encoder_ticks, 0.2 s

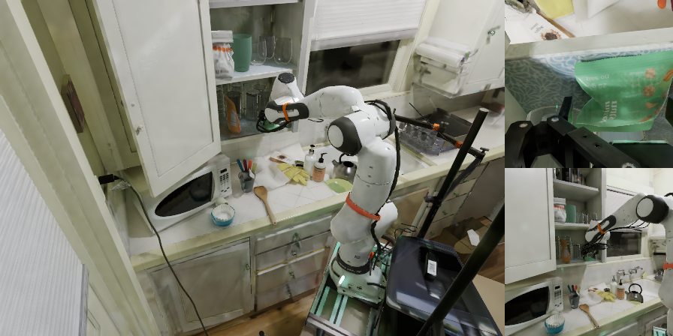R joints -33 4 -1 -109 -9 143 17, 571 -408 383, 35 -37 -86, 72 69 0, 88. Camera -9 792 1095, 40 -69 -60, -87 -50 0
1671,2096,2033,804,1946,3677,2244,88

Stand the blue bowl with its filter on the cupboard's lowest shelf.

1672,2090,2033,800,1946,3677,2242,88
